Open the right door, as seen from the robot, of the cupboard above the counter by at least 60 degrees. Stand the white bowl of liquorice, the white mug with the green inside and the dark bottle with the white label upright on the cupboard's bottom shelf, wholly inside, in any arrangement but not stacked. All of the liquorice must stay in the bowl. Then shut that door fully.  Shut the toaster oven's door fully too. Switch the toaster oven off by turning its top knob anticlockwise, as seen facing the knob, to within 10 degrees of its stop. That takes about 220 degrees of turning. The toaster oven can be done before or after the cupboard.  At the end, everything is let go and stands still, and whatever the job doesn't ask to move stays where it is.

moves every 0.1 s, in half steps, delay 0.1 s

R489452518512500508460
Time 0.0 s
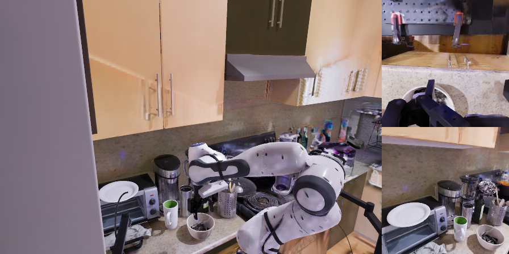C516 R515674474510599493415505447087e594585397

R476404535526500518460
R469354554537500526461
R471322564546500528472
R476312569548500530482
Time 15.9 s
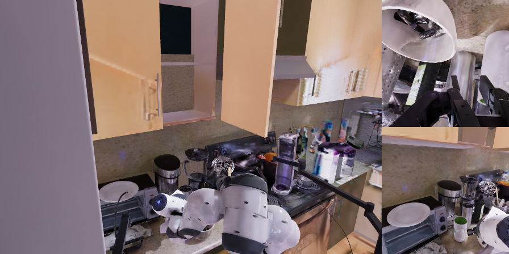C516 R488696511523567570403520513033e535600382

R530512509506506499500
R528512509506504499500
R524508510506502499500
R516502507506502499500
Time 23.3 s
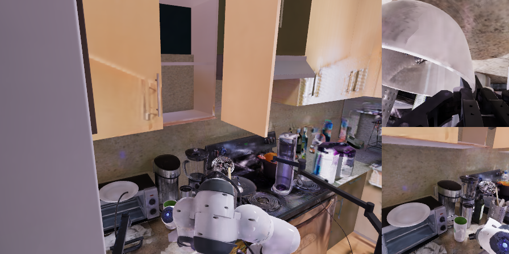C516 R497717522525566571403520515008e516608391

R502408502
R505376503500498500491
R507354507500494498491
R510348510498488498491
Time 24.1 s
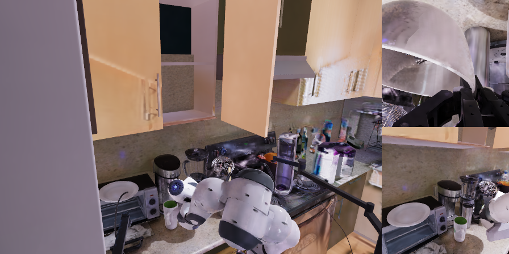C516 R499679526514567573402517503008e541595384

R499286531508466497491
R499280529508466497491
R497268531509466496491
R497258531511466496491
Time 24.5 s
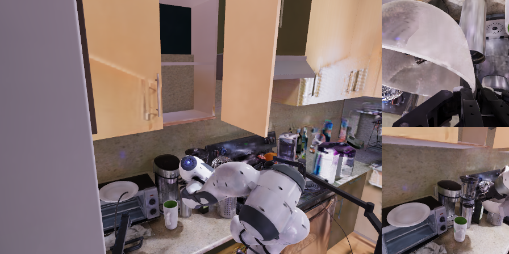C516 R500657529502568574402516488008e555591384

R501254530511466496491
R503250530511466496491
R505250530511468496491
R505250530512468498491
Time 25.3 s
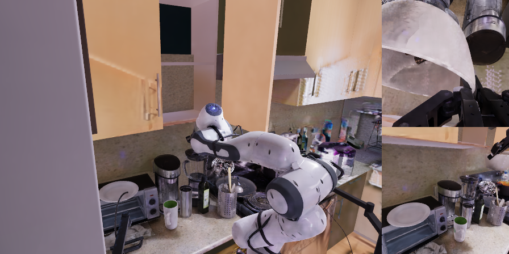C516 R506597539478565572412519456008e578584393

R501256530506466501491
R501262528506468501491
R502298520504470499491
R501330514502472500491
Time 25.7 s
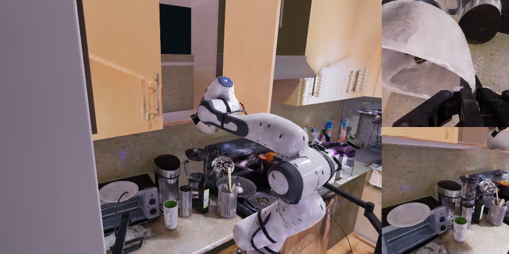C516 R508575543468566568420519444008e581580402

R497374507504482499491
R494402501506488501491
R493418495509494503491
R496426489509496504491
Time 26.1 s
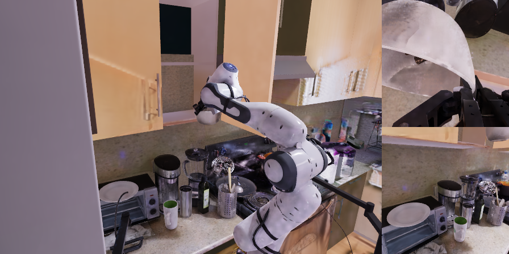C516 R508565546464569563426519436008e580577410

R499426486509498506491
R503426483509498506491
R503432485509500504491
R504448489507500503491
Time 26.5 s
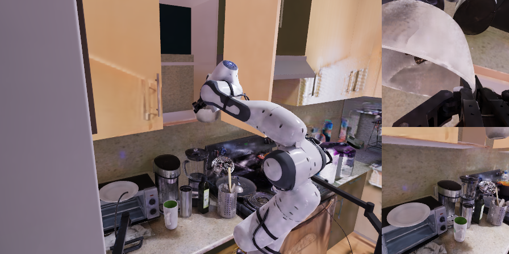C516 R507561545463568564426520436008e580577411

R503468493
R502488498
hold
R498506502
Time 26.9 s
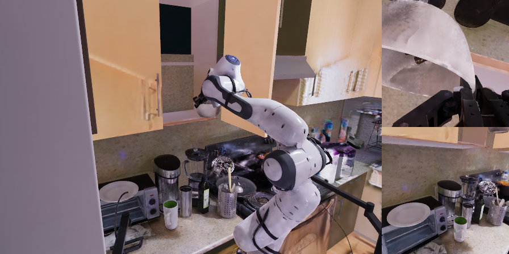C516 R508555544462566565426520436008e580577411

R498506502
R498506502
R498504502
hold
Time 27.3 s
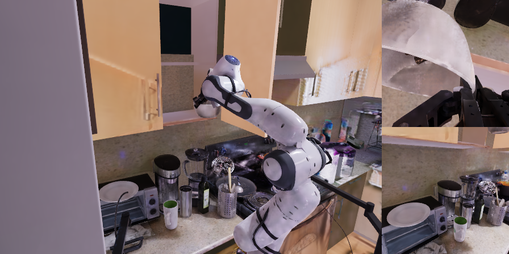C516 R508556544462566565426520436008e580577412

hold
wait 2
R487506543
R473512588
R461512635
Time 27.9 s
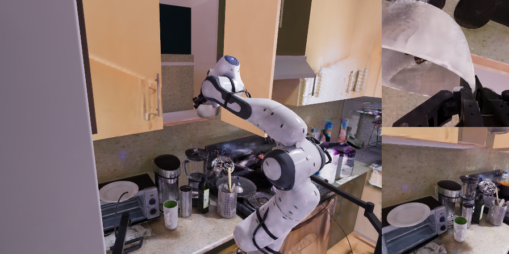C516 R507557545462566565426520436008e579576414

R454508671
R451502688
R449494690
R445490681
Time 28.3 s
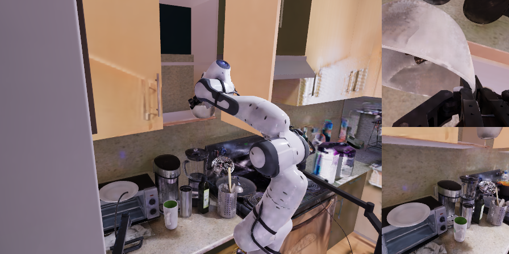C516 R501562569464567565425520437008e571574431

R443484669505498503491
R441484655505498505491
R441484645505498505491
R448486625505498503491
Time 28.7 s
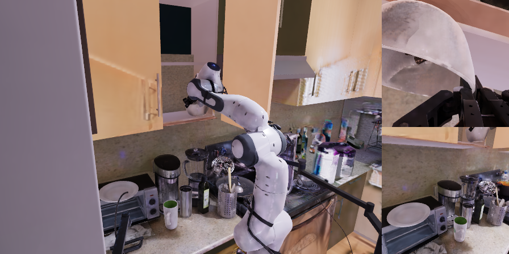C516 R493563591463566565425520437008e561576451

R455490610
R468500581500498502491
R478506559498498500491
R491506538
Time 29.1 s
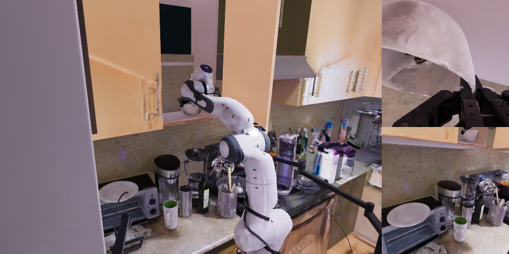C516 R486565604463566566425521437008e554582465

R499512527498498502491
R503510518
R506510513
R508510511
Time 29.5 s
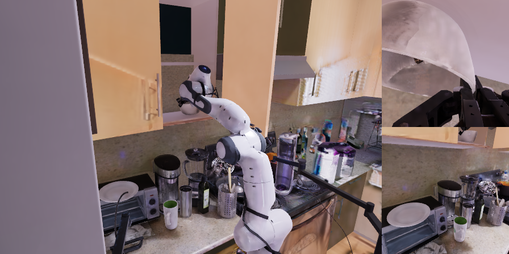C516 R485566606462565566426521436008e552584469

R508510511
R508510511
R506510511
R506512511
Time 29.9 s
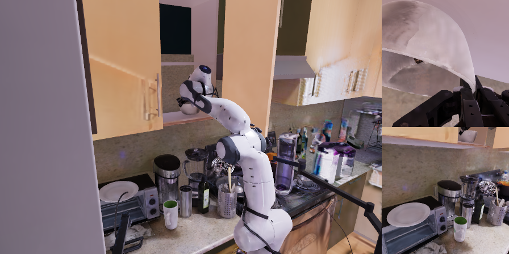C516 R485565606461565565426520436008e552584469

R506512509
R505510507
R505510505
R505510503
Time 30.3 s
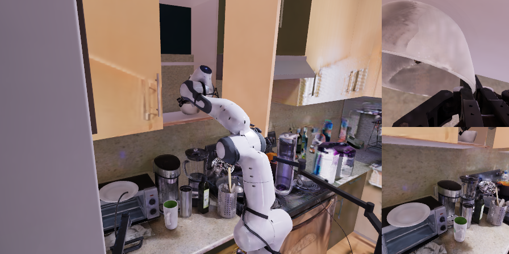C516 R486566607461565565426520436008e552584470

R502510502
R502510502
R502510500
R502510500498500498524
R502510500498500498524
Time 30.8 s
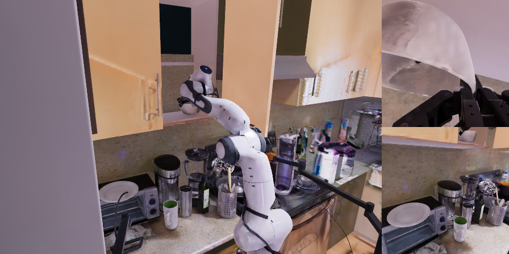C516 R486566607461565565426520436009e552585470

R502510500498500498523
R497502494500500500513
R507462470
R517426450
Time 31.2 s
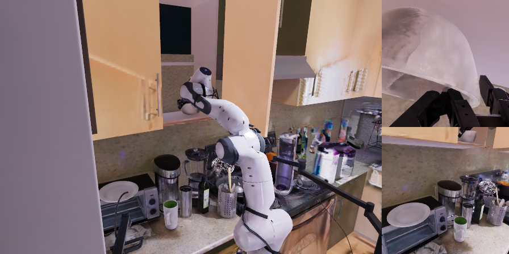C516 R487568609462566565426520436032e552585470

R528420430
R538426418498502502500
R549454400495506505500
R558482384491508506500
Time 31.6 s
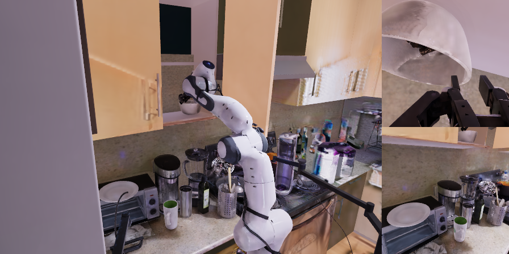C516 R490557601461565566426520436032e555582464

R573502355488514512500
R587510328487518517500
R592520313487522519500
R593532304487524519500
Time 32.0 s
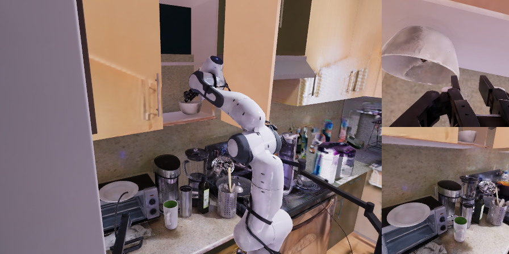C516 R500554583461566564421512439032e564576447

R577566317489526516500
R557594335492528514500
R528634363498532511500
R508662385501538506500
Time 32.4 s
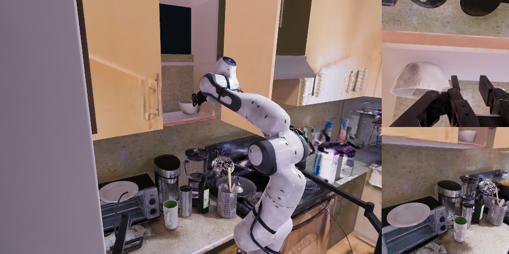C516 R509561561462567564414501448032e574574423

R491682404507542505500
R481690418513544502500
R480686424517542503500
R483678428519542503500
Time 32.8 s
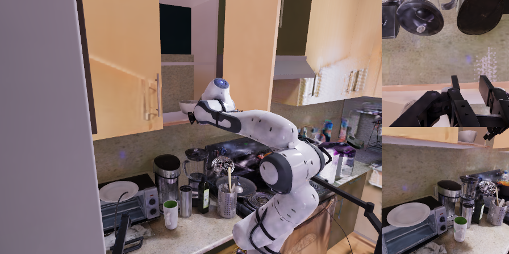C516 R504587550473565571406500465032e575578405

R485670430521540502500
R486664431521540502500
R486660431523538502500
R484656436523536504500
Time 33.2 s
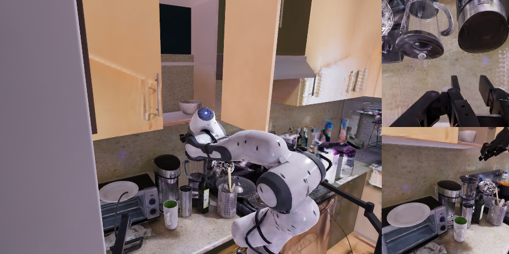C516 R498609542483562577402499479032e569583394

R485654438523534504500
R483652442523534504500
R482650444523532502500
R478648447525530502500
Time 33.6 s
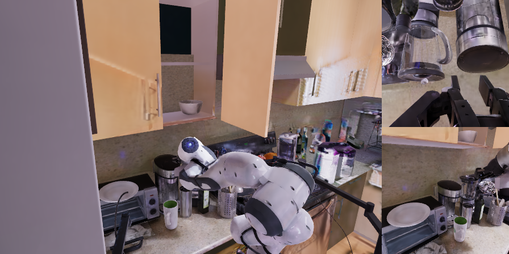C516 R489637532495556583400497496032e555592382

R477648449525526504500
R475648452525524506500
R475648454523522506500
R476646458521522506500
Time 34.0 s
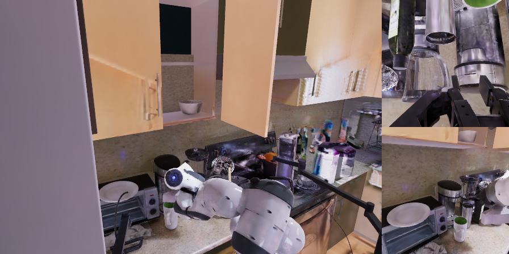C516 R482658523502551586400496505032e544602375

R486630468519520507500
R494618477516520507500
R501570494513516506500
R507532505511512504500
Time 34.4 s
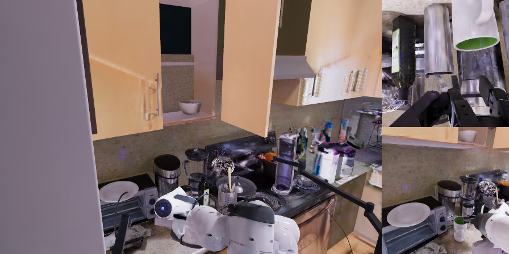C516 R478680516507547588401493512032e536614369

R510506512509508503500
R512498512506506501500
R512500510506506501500
R512500510506506501500
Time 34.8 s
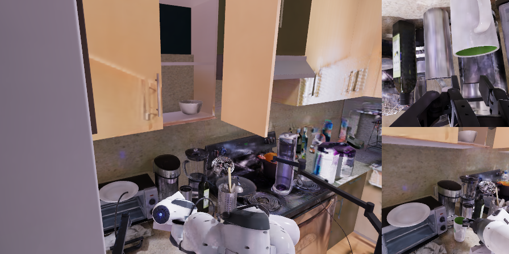C516 R477682516509545589401491514032e534618368

R512502508504504499500
R507500507
R505500503
hold
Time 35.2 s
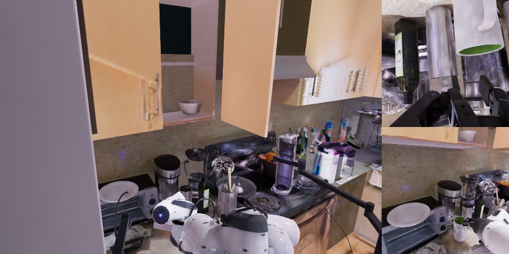C516 R479682517510544589402491516032e533619368

hold
hold
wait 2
R505512526500502500505
R509524551500502500505
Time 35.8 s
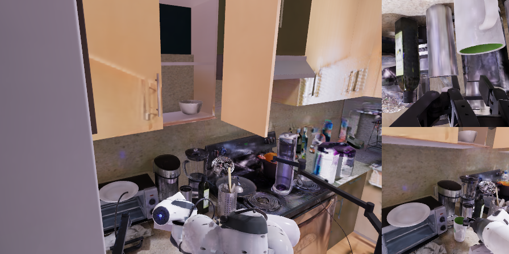C516 R479682517511543589402491516034e531620369

R509536572
R505540584
R501544575502496500500
R497548560
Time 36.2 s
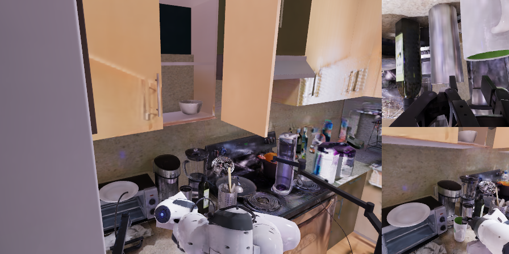C516 R482688526513544589402492518037e523621373

R495552541
R493556530501496504500
R493536518
R492518512
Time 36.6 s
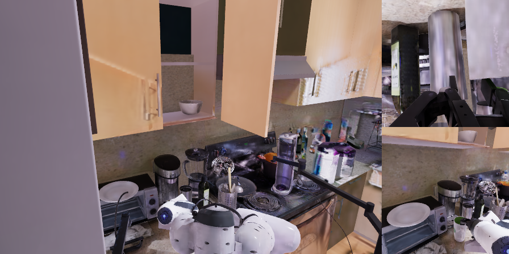C516 R483697533513544589402492518037e514625379

R489502506
R488498502
R488498500
R490498500
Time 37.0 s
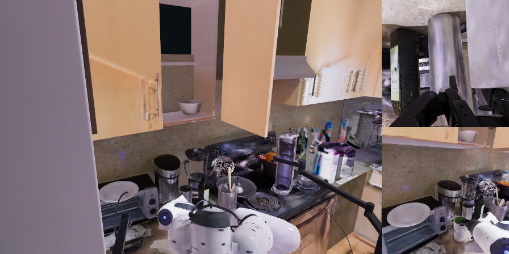C516 R483698534512544589402492518037e512626380

R492498501
hold
hold
hold
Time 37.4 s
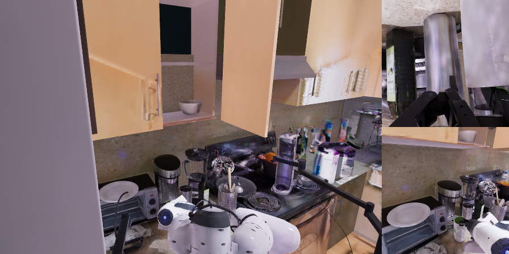C516 R481697534511544589402491516037e512626381

hold
hold
hold
R502500500500500500462
R502500500500500500462
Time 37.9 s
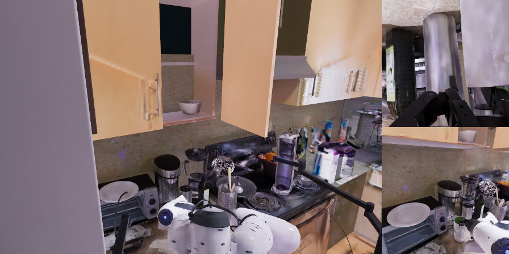C516 R481697534511544589402491516034e512626381

R502500500500500500466
R502500500500500500476
R504502499500500498486
R504502497500500498491
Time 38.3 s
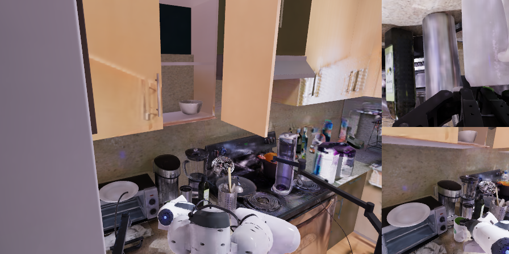C516 R481697534510543589402490516009e512626381

R504502497500500498491
R504502497500500498491
R504502497
R504502497
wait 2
R504478497
R503452495498500500491
R506410499
R504372499
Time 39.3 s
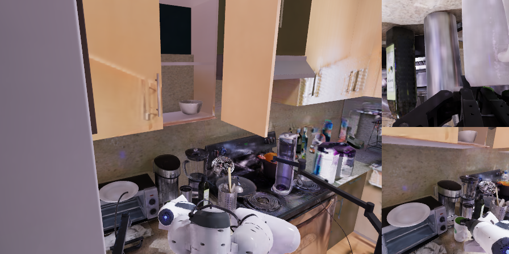C516 R482694534511543590402491516009e514625380

R505346503497496505491
R507342505492494503491
R514336512491488504491
R520330519491486504491
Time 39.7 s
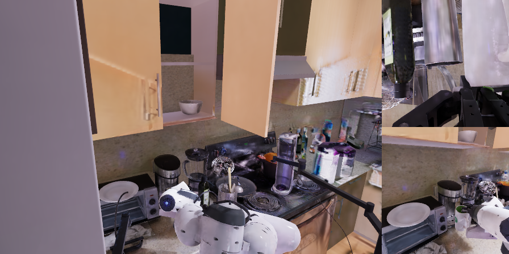C516 R483674535509540591402490514009e520618378

R521322525491482504491
R521318527490480502491
R519316529492478501491
R516314530492476501491
